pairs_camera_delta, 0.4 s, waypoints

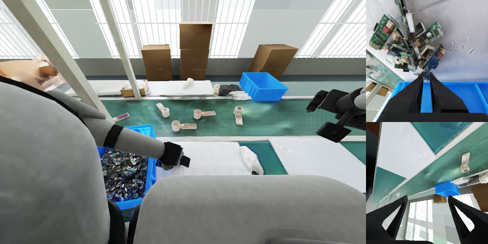R 490 -21 374, 41 26 87, -71 -51 49, 89. L -95 188 561, -25 44 86, -24 83 -50, 14. Base. Camera 553, 0 -69 -72

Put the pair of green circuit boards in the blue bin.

R: position x=+0 y=+0 z=+0 | L: position x=+2 y=-6 z=-7 rotation rx=+0.0 ry=+0.2 rz=-0.1 grip=-6 | base forward=+0 left=+0 turn_left=+0.0
